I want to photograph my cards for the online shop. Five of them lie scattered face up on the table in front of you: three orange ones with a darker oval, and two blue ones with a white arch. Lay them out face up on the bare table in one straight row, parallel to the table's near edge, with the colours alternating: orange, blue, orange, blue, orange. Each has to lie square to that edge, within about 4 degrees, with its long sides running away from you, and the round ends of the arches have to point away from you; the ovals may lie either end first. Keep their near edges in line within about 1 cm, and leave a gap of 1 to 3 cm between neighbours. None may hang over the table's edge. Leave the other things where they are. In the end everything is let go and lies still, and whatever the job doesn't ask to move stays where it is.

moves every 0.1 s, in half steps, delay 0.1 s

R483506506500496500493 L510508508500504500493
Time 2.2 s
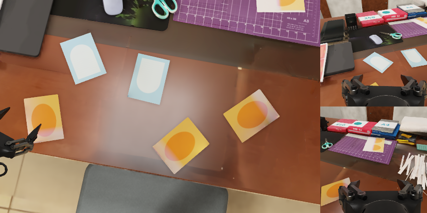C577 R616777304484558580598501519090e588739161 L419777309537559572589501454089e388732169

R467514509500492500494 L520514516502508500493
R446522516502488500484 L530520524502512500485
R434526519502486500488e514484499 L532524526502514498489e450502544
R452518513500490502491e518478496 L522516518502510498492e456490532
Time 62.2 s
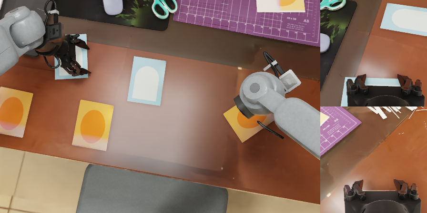C577 R585816332535591523555500417074e611706254 L448826360543590505509501400075e378711295

L481506496
L485506497
L491500498
L495496497
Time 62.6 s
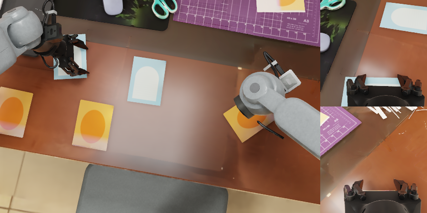C577 R585816332535591523555500417074e611706254 L447826360543590505508501400075e377711294

L500484498
L504470499
L503476503
L502488502
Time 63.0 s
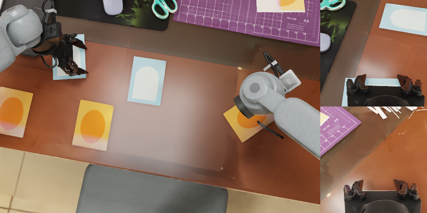C577 R585816332535591523555500417074e611706254 L447823360542591504509501400075e377709294

hold
hold
L498498502
L498498502
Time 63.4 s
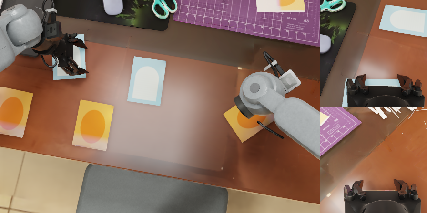C577 R585816332535591523555500417074e611706254 L447823360542591504508501400075e376709294

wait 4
R500502500 L509494502500492500500
R500506500 L517490504500486500500
R500508500 L531488503500480500500
R500508500 L537490502500474500500
R500506500 L549490499500468498500
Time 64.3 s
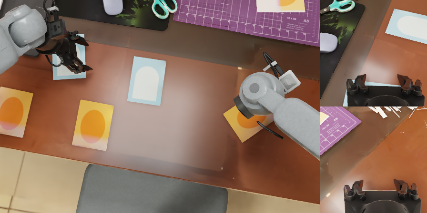C577 R585818332535591523555500417074e611706254 L450820362540591510521501402075e376709294

R500506500 L553490500500464498500
R500508502 L557492500500464498500
R500508502 L559492499500464498500
R502508500 L559494499498462498500e523502520
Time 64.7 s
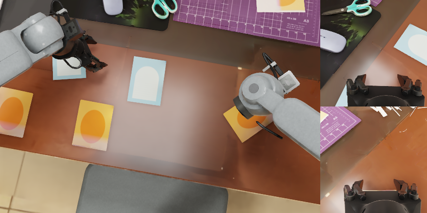C577 R585819332535591523555500417074e610707254 L459818363536591521547502412075e377713293

R500508500 L559496499498462498500e532480534
R500508500 L552500503500466502500
R500506502 L549504501500464502500
R502506502 L553508499498462500500
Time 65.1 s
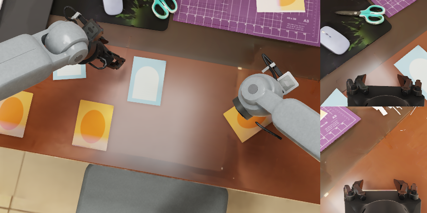C577 R585820332535591523555500417074e610708255 L470817365529591530570501429075e383713298

R502506502 L557508500500464498500
R500508500 L558510502500464498500e553514527
R500508500 L553512500498462498500e561504534
R500506500 L549512508500462502500
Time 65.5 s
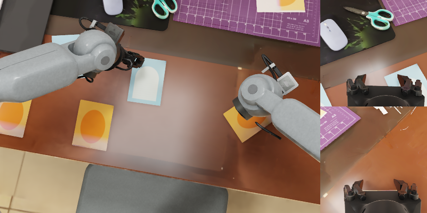C577 R585822332535591523555500417074e610708255 L481819365521591537587499451075e392719301

R500506502 L546518506500462502500
R500504502 L532514497498478500500
R500504502 L527512500498482498500e538504512
R500504502 L522512507500476500500e542504513
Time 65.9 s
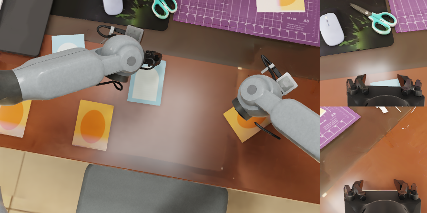C577 R585823332535591523555500417074e609709255 L489821367512591540596499474075e404723305

R500504502 L525510501500484502500
R500504500 L516514498500486502500
R500506500 L513514501500486500500
R500504500 L516510497498492498500
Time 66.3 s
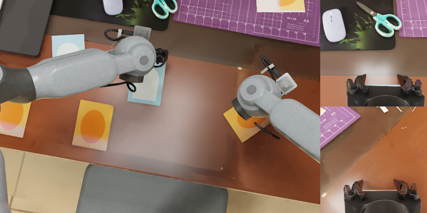C577 R585824332535591523555500417074e609709255 L494823367507591542599500484075e409724307

R502508502 L504510499
R502510502 L498514500
R502512500 L501516496
R500510500 L501514496
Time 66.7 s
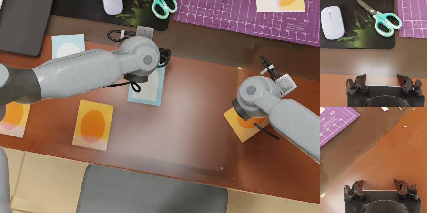C577 R585825332535591523555500417074e609710256 L494824368506591541599499486075e411725307

R500510500 L501516496
R500512502 L501516496
R500510500 L501514496
R500506500 L499508496
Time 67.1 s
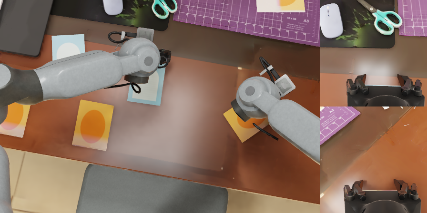C577 R585827333535591524555500417075e608711256 L494826368507591542599499486075e412726306

R501506496 L499508494
R501506496 L499508494
R501506496 L499508494
R501506496 L499508494
R501506496 L499508494
R501506496 L499508494
R501506496 L499508494
R496504493 L498508490500500502500
R492504490 L497508484501500504500
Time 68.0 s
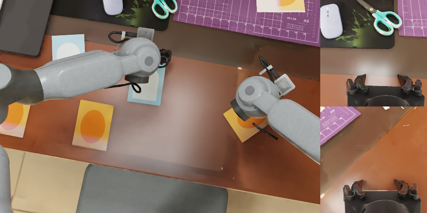C577 R585827333535590524555501417076e608711256 L495826368507590542599499486076e412726306

R484504483 L495508477
R477504480 L496506472
R472504477 L495506466498504500500
R471504478 L494506464498508500500
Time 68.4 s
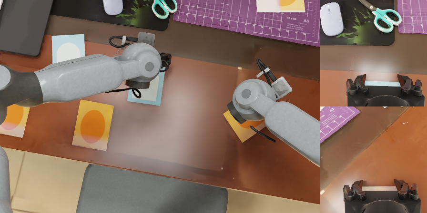C577 R583827331536590524555501416076e608711256 L494826365506590543599500486076e411726306

R466504477 L493506461498512500500
R464504475 L494506456498514500500
R461504474 L494506452498510502500
R461504474 L493506450498508502500
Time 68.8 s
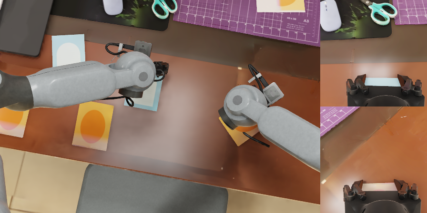C577 R577827328536590524555501416076e607712257 L493826359508590542598501479076e406726305

R461504472e491498514 L491506451
R461504472e489498517 L488506454
R459504470 L489506451
R459504470 L489506451498502500500
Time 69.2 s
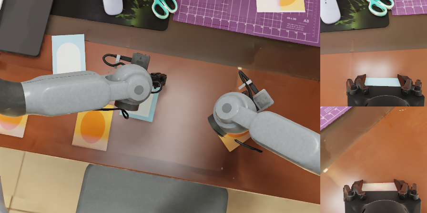C577 R571827324536590524554501416076e606712259 L491826351509590542597501477076e402726303

R459504470496496501500 L489506451
R459504470 L487506452
R459504472498494500500 L487506452
R461504472498492500500 L487506452
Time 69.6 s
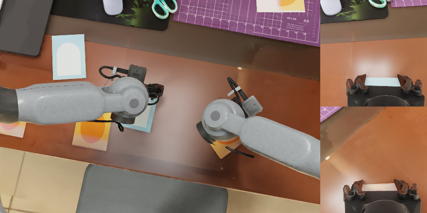C577 R564827319536590524555500417076e604713261 L489826343510590542597501476076e399727301

R463504471498488500500 L487506452
R463504471498484500500 L490506453
R464504469498482500500 L488506454498498500500
R466504469496482501500 L488506454496494501500
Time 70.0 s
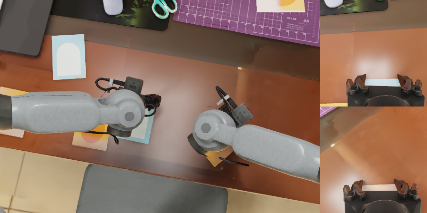C577 R557827315534590528563500422076e603713262 L487826335510590542597500477076e396728299

R468504468496484501500 L488508456496492501500
R469504470498484500500 L490508457498490500500e495518485
R473504471498486500500 L491508461498494500500
R478504474496488501500 L492508465
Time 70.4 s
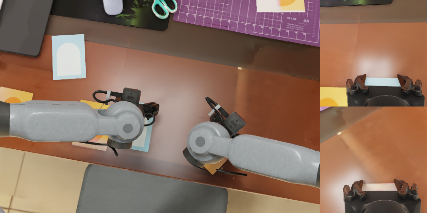C577 R552827311531590531570500429076e603713263 L486826329507590543599500483076e395729297

R483504477496494501500 L494506471
R485504481 L492508473
R490504484 L494508481
R495504487 L495508487
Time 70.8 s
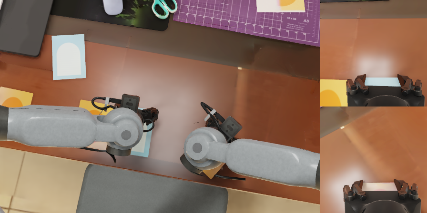C577 R550827309530590531572500430076e603713263 L486826326508590543599500483076e394730296

R498500492 L496502493
R501494496 L495498497
R503482497 L498484498
R507470503 L499472504
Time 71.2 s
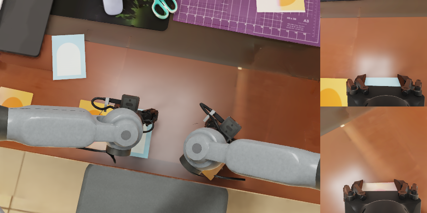C577 R550826308530591529572499431076e603713263 L485826325507591541599501483076e394729297

R505476505 L503478505e503482512
R501486506 L501490504e504488509
R500496502
R500496502
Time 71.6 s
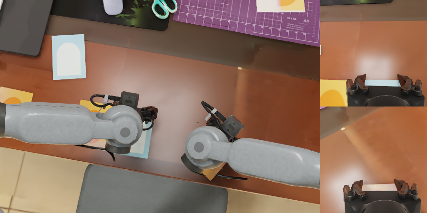C577 R551824308530591529572499431076e604711263 L485823326507591542599501483076e393728298

R500496502
R500496502
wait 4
R507496496503492497500 L492496508
R515494493505486497500 L485494518500498500500
